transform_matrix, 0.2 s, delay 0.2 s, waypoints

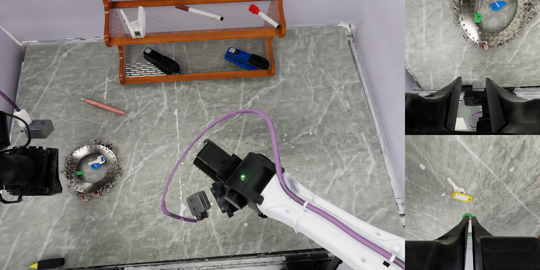R 221 -113 93, 1 1 -100, 92 40 1, 7. L 246 350 137, 16 -2 -99, -8 -100 1, 41. Camera 147 -5 748, 31 -1 -95, -7 -100 -1
right matrix: -0.398 0.917 0.007 0.221 0.917 0.398 0.011 -0.113 0.007 0.011 -1.000 0.093; gripper: 0.007
left matrix: 0.985 -0.079 0.155 0.246 -0.077 -0.997 -0.017 0.350 0.156 0.005 -0.988 0.137; gripper: 0.041

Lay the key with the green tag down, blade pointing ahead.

right matrix: 0.421 0.907 0.000 0.249 0.907 -0.421 0.005 -0.084 0.004 -0.002 -1.000 0.089; gripper: 0.000
left matrix: 0.986 -0.068 0.154 0.246 -0.067 -0.998 -0.015 0.350 0.155 0.004 -0.988 0.136; gripper: 0.040
